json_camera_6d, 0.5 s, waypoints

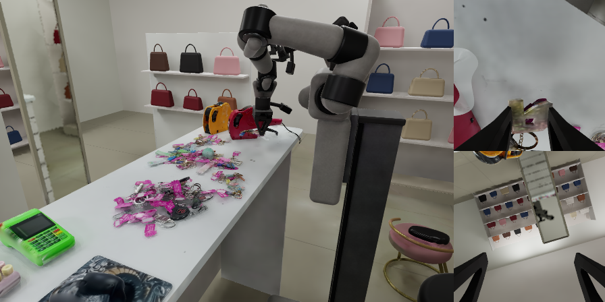R 144 -380 1179, -88 24 41, -42 3 -91, 89. L 134 -78 1159, -1 93 37, 3 37 -93, 34. Camera 413, 0 -93 -36
{"right": {"position": [0.144, -0.380, 1.179], "rotation": [0.229, 0.971, -0.069, -0.419, 0.034, -0.907], "gripper": 0.089}, "left": {"position": [0.134, -0.078, 1.159], "rotation": [1.000, -0.003, 0.026, 0.025, 0.371, -0.928], "gripper": 0.034}}

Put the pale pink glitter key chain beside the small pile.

{"right": {"position": [0.144, -0.380, 1.179], "rotation": [0.229, 0.971, -0.069, -0.419, 0.034, -0.907], "gripper": 0.089}, "left": {"position": [0.101, -0.009, 0.979], "rotation": [0.935, 0.130, -0.329, -0.354, 0.337, -0.873], "gripper": 0.029}}
